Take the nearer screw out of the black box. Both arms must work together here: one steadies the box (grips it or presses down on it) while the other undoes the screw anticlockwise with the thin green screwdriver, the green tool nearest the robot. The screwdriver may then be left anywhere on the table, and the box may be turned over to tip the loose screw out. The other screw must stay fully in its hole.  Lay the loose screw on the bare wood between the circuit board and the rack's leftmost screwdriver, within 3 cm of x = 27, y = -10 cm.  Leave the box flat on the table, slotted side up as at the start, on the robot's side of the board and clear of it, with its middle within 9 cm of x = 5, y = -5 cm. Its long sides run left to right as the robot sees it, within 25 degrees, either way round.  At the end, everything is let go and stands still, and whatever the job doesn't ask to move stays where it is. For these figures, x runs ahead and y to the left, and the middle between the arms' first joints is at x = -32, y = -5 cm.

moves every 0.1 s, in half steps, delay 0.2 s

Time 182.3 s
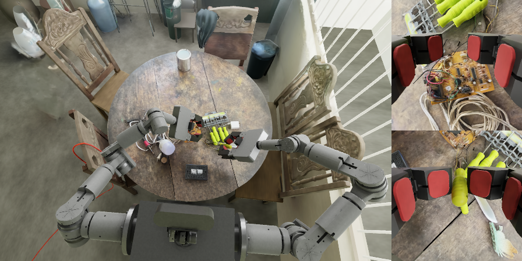C566 R543797353448580529552502585002e644674280 L510807384551584518477533408036e402738325

R537544420513476535499 L490464487496498492540
R534552415510474536499 L493470489498500493529
R525556413509472537499 L497484495500500497514
R520558416509474540499 L498496499
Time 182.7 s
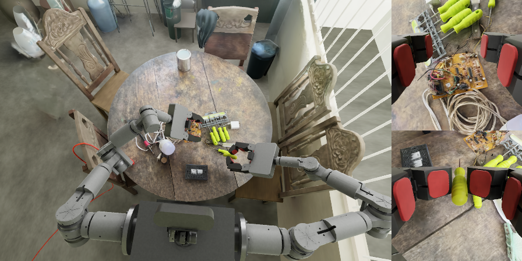C566 R549803338426562526534501594002e667700262 L508798382555582516480532407100e398737326

R508554428509478537499
R500550439505482532499
R495540458503486522499e468574554
R494536472500492516499e467556545
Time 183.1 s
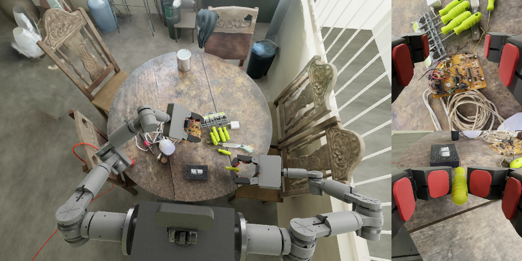C566 R553815322410540515517501599002e666716264 L508797381556581516480532407106e397737326

R495522491501496508499
R497516500
R498514499
R498512499e488502519
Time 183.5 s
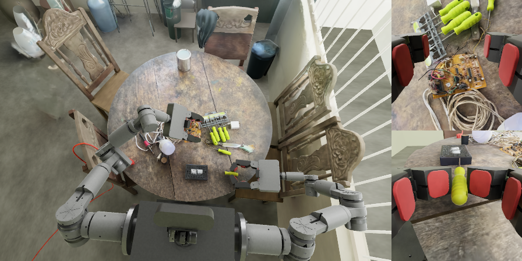C566 R553821318406531510511501599002e661727272 L508797381556581516480532407106e397737326

R500506500e490498515
hold
hold
hold
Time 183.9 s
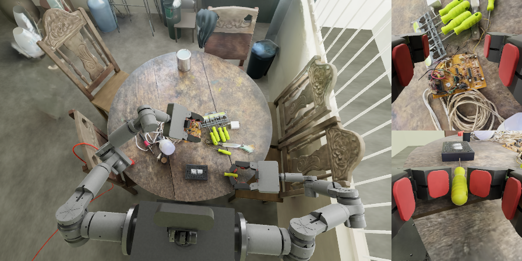C566 R553824317406531510511502599002e660728274 L508797381556581516480532407106e397737326

hold
R500498500500500500540
R500498500500500500540
R500496500500500500540
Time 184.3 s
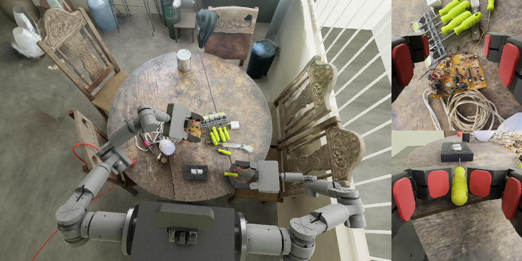C566 R553824317406531510511502599006e660728274 L508797381556581516480532407106e397737326

R500494500500500500540
R500490500500500500540
R500488500500500500531
R500476500500500500518
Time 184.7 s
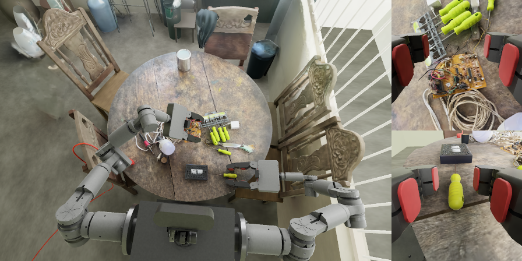C566 R552822318405531510511501599084e660727274 L508797381556581516480532407106e397737326

R500466500500500500507
R504448501501500493500e517434485
R510434500500500487500e523408470
R518426504499502479500
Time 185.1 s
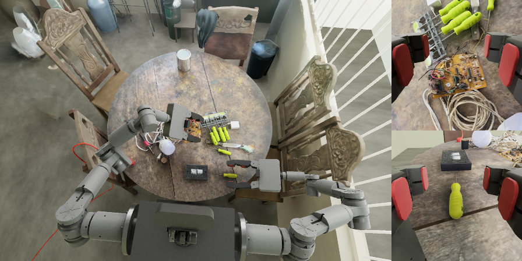C566 R552816318406531510511502599106e662721272 L508797381556581516480532407106e397737326

R519428502497500475500
R518444504500500477500
R515458504501500483500
R509478502500500490500
